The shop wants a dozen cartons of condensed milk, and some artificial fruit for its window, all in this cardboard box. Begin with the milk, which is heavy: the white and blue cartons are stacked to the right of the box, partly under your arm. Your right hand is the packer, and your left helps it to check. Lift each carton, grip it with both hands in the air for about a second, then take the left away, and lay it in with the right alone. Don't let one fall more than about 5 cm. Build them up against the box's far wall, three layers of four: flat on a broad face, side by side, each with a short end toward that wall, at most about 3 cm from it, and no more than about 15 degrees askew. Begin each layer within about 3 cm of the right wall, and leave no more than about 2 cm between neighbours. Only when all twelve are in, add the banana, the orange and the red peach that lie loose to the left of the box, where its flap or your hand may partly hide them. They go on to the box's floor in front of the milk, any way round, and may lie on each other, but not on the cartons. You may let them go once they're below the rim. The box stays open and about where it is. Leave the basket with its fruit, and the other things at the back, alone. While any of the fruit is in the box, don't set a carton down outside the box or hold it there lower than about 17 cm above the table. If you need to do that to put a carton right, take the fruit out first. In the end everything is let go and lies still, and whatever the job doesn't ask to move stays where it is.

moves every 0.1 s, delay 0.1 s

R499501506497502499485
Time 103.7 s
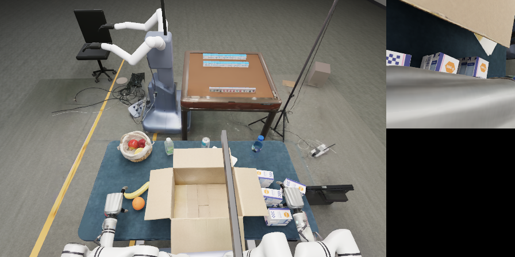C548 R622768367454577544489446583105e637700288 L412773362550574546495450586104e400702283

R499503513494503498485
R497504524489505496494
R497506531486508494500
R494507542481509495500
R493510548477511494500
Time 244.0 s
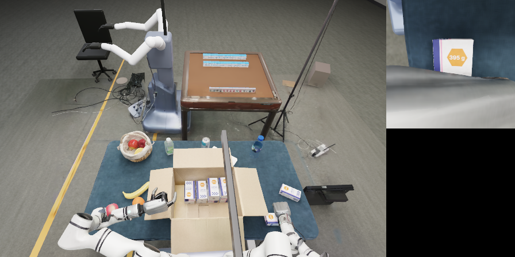C548 R627807348493598484500516599082e632717266 L469742359525553581596497472087e405686302

R499515501
R499511501
R499505501
hold
hold
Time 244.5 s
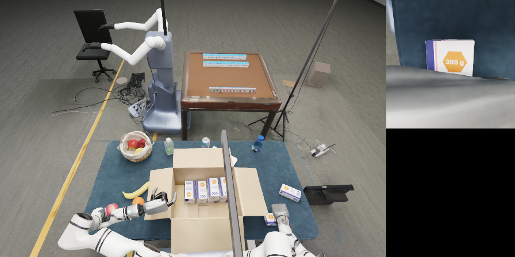C548 R627812348493598484500516599082e630721266 L469742359525553581596497472087e405686302

hold
R500500501500500500460
R500500501500500500460
R500500500500500500460
R500500500500500500460
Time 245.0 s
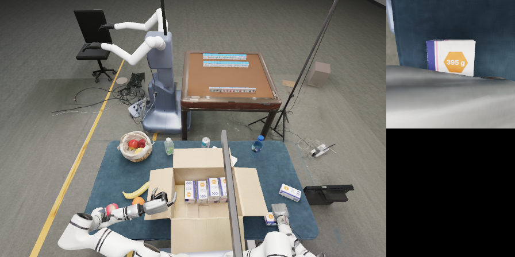C548 R627812349493598484500516599060e630721266 L469742359525553581596497472087e405686302

R500500500500500500460
R500500500500500500460
R500491500
R500482500
R504467505501498501490
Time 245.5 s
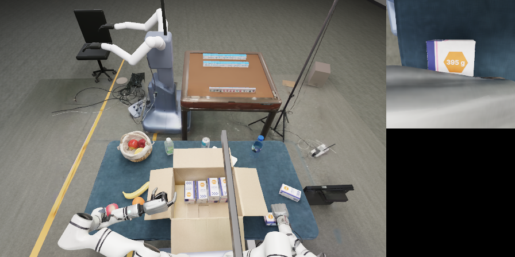C548 R626809348492598484500516599060e631715267 L469742359525553581596497472087e405686302

R508457509501496502490
R510444516500492504490
R507436520500489507490
R501432523499486507490
R495432522498485508490
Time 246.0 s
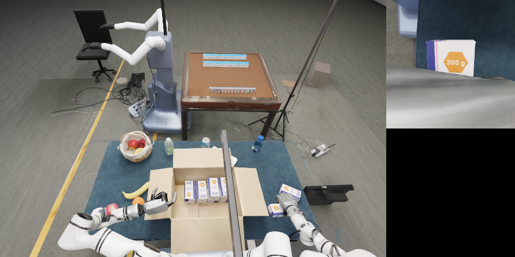C548 R628782355483597481484516597060e635688271 L469742359525553581596497472087e405686302

R483436522497485508490
R473439523496484507490
R455454521496483504490
R444463522497482502490
R435476519498482500490
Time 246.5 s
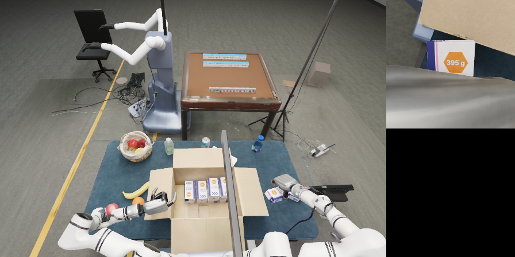C548 R611756365479593469456520588060e628663282 L469742359525553581596497472087e405686302

R436482519499484497490
R435486519501484494490
R434487520503483493490
R433488520505483492490 L507501501
R433490519505483491490 L515502502500501500500
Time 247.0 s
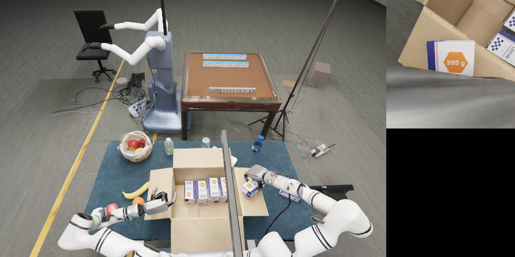C548 R578751373494593464436524573060e615652301 L470742359525553581596497472088e405687304

R428490520506482491490e445478541 L528503504500503499500
R420489520507481491490e436480539 L537503506501505499500
R418489519507481492490e433484533 L549504507501506499500
R421490519508481492490e434489527 L557505509502507499500
R435491515507484494490 L559505509501508499500
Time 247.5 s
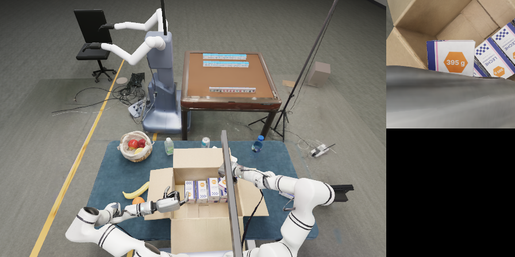C548 R543748380515595473421528555060e592646317 L490744362533552579593497464088e409690311

R450495511504489496490 L557505509501507500500
R460496509502492498490 L548505511501505499500
R466497507502493499490 L541505513501505499500
R475497505501495500490 L528506519
R481497503501496500490 L519504521
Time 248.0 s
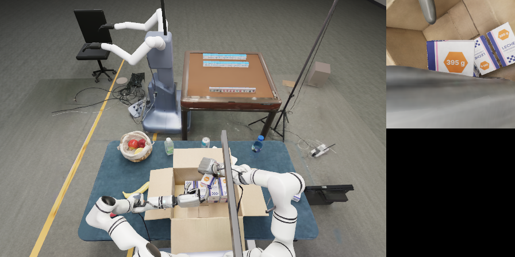C548 R525747384523595479415530544060e576646322 L513747368541550576589496455088e417698323

R490497503 L510504518
R495497502 L507502513
R497497502 L504501507
R497497503 L502499503
R498497503
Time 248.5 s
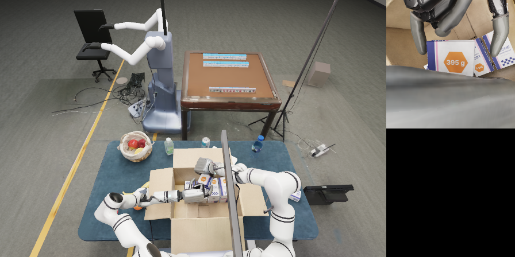C548 R523747384524595480415530543060e574646323 L516748374540550576589497455088e421700327

R498497502
R499498501
hold
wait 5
L500500500500500500460
L500500500500500500460
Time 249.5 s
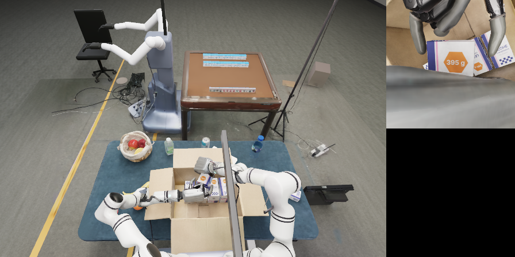C548 R522746385523595480415530543060e574646323 L516748374540550577589497455073e422701327

L500500500500500500480
L499500500500500500494
L499500500500500500494
L500501500500500500494
L500500500500500500504
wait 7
L499500499500500500540
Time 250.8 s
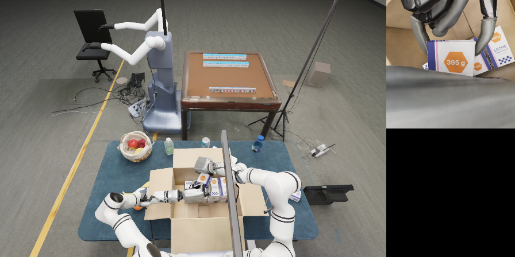C548 R522746385523595481415529543060e574646323 L516748374541550576589496455059e422701327

L499500499500500500540
L499500498500500500521
L499499496500500500507
R497508500500497500490 L495498489
R496516500500494499490 L492497484
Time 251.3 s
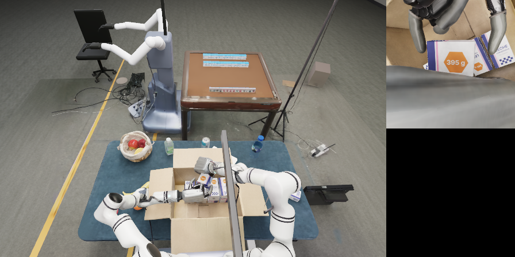C548 R522747385524595481414530542060e575649326 L515747372540550577589496455087e419699325

R493529499499489498490 L481496480499499501500
R491538500498485497490 L470495479499497501500
R489546499497483496490 L455495483499495500500
R489551499498482496490 L446495486498494500500
R489548500498484497490 L444495490499493501500
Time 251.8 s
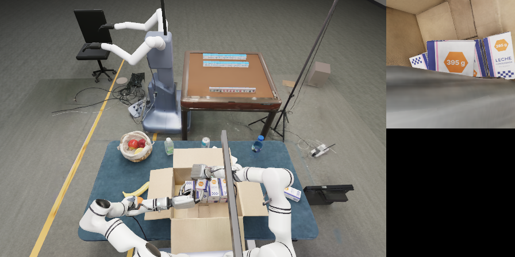C548 R517766385535593488408536516060e579664337 L497745364535551579592497461087e411693316

R491544500498486497490 L447494490499493500500
R493537503498489497490 L454495492499494500500
R495532502498491498490 L459497494499495501500
R498526501499495499490 L467497495499496501500
R500522500 L472498495499496500500
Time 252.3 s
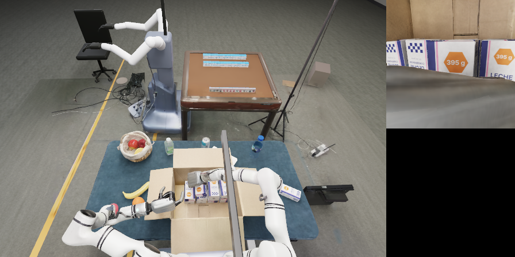C548 R515785387541591494409541499060e580685345 L475742360526552581596497471087e406687305

R501515500 L481498496
R501510500 L487499497
R499504500 L494500499
L498501499
hold
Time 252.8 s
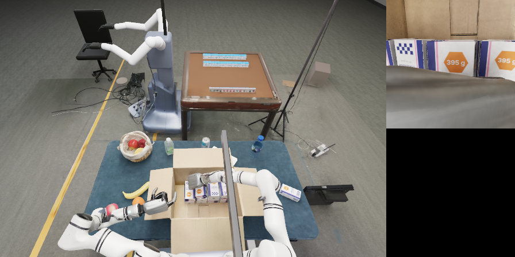C548 R516789388541591494409541499060e580690346 L469741359525553581596497473087e405686302

hold
hold
R500500499500500500537
R500500499500500500537
R500497500500500500524
R500495499499500500506
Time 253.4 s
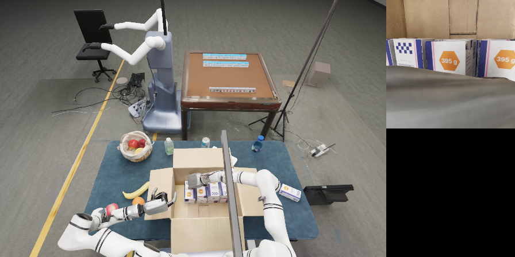C548 R515788388541591494409541499082e581688345 L469742359525553581596497473087e405686302

R500486499
R498479498
R504467499500503501500
R512459499500506501500
R530455502501512502500
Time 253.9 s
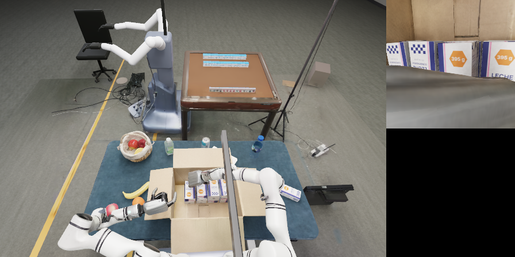C548 R517776387539592491408540502083e584679342 L469742359525553581596496473087e405686302

R543455502501518503500
R556462502501522503500
R561467503502524504500
R564474502502525504500
R567479502502526504500
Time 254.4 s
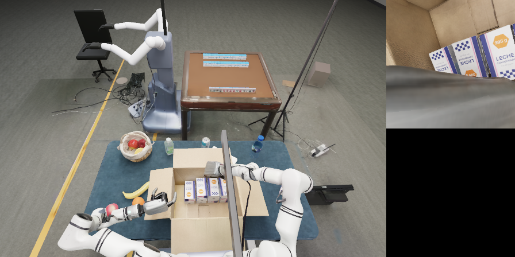C548 R544757388527594481413533537083e596658329 L469742359525553581596496473087e405686302

R568485501502526503500
R569488501502527503500
R569494500503527503500
R569499500503527503500
R569506499502527502500
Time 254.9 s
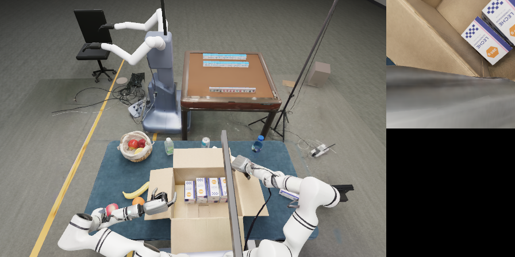C548 R578753389511596476438526574083e603650317 L469742359525553581596496473087e405686302

R568510500502527502500
R567516499502527502500
R567519498502526501500e500508511
R565523498502526501500e499513517
R564525499502524499500
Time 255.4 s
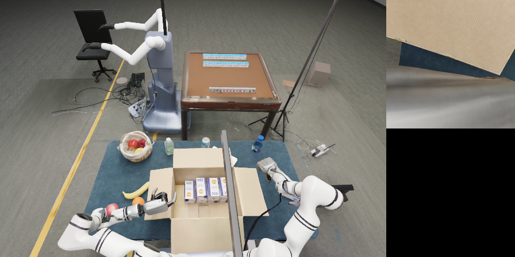C548 R612760389498598478478521595083e605654319 L469742359525553581596496473087e405686302

R561528498501525500500
R562531497501526500500
R560535497501525500500
R558538496501524500500
R552541495501522500500
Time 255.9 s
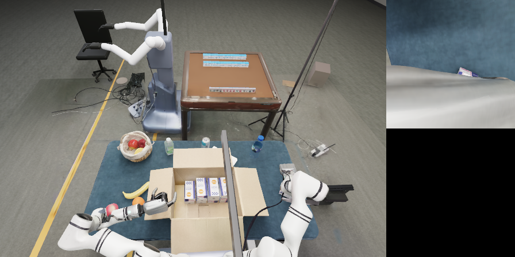C548 R642776391490598485520517596083e606669330 L469742359525553581596496473087e405686302

R547542496501520500500
R536542496500516501500
R528541495500512501500
R518537495500508501500
R512532495499506500500
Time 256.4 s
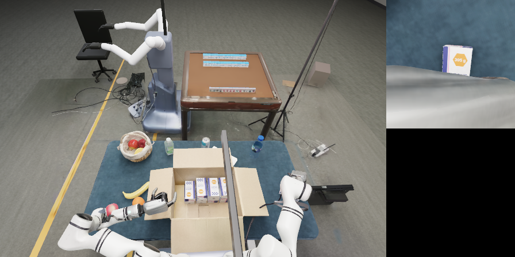C548 R659793391487599490542515589083e606688337 L469742359525553581596496473087e405686302

R506524496499504500500
R502519497
R501510497
R501504497
R501500498
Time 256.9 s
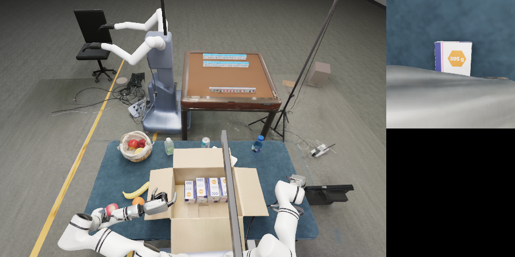C548 R661802390487599490546515587083e605698338 L469742359525553581596496473087e405686302

R502500498
R501500498
R501500498
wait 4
R500508500
R500516500
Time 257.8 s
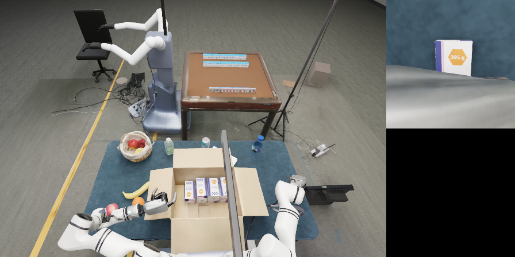C548 R662803390487599490546515587083e605700338 L469742359525553581596496473087e405686302

R499522498
R499522497
R500517498
R500513498
R500506498
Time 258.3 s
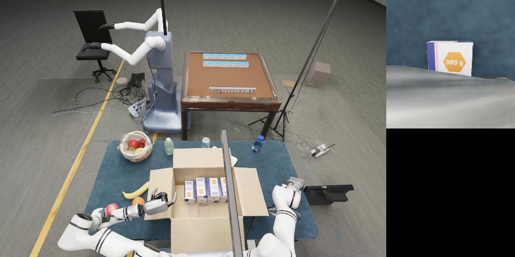C548 R661811390487599490546515587083e604708337 L469742359525553581596496473087e405686302

R500502499
hold
hold
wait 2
R500501500500500500460
R500501500500500500460
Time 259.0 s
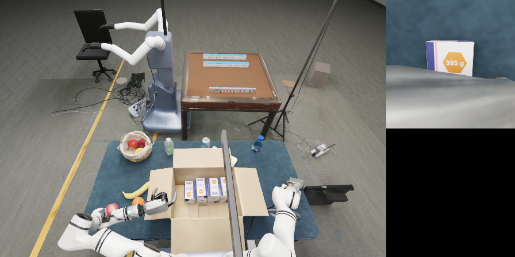C548 R662812390487599490546515587067e604709337 L469742359525553581596496473087e405686302

R500501499500500500460
R500500499500500500460
R500500500500500500460
R499500500500500501460
R499492500
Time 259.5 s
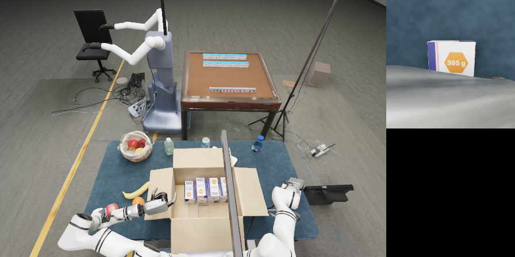C548 R662812390487599490546515587060e605707337 L469742359525553581596496473087e405686302

R499483500
R496467504501497499490
R493454509502495499490
R484443511503491499490
R475438509502488500490
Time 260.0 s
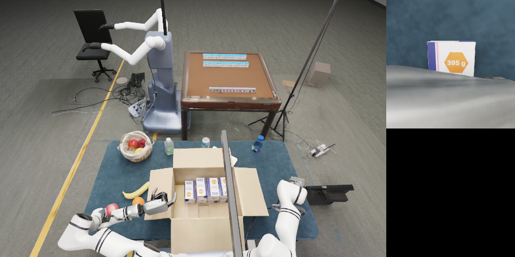C548 R657798387485598487541518589060e606691335 L469742359525553581596496473087e405686302

R466438509502484500490
R462439510503483500490
R457443508502481500490
R454445507501480501490
R449450507501480501490
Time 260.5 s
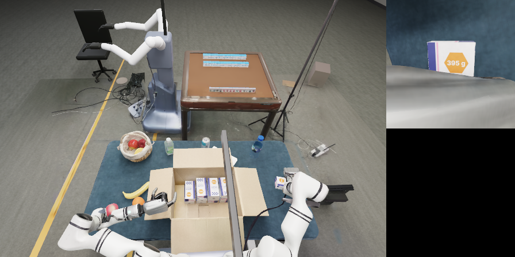C548 R637771387488597481512520597060e607664326 L469742359525553581596496473087e405686302

R446454506501480500490
R441462505501479500490
R439467505501480501490
R436475504500480500490
R433479504500480499490
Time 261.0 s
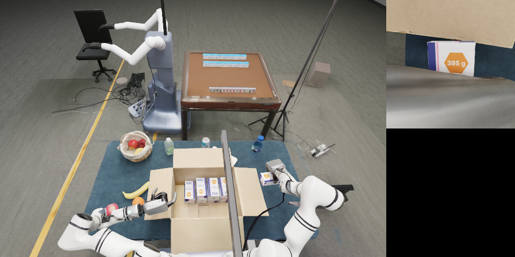C548 R608755387495597476478522595060e602649315 L469742359525553581596496473087e405686302

R432484503500481500490
R433486502500482500490
R433489502500482499490
R431491501500482499490
R431492501500482498490
